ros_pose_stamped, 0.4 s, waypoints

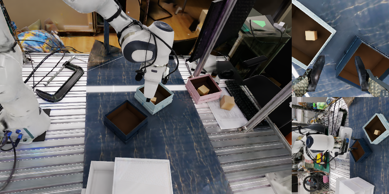R 518 16 169, 3 -2 -100, -34 -94 1, 53. Camera 317 -508 773, 22 63 -74, 97 -17 15
pose: {position: {x: 0.5178, y: 0.0157, z: 0.1692}, orientation: {x: 0.984, y: -0.175, z: 0.016, w: 0.008}}
gripper: {position: 0.0533}

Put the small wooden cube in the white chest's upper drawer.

pose: {position: {x: 0.5552, y: 0.0696, z: 0.1307}, orientation: {x: 0.984, y: -0.180, z: 0.002, w: -0.001}}
gripper: {position: 0.0522}
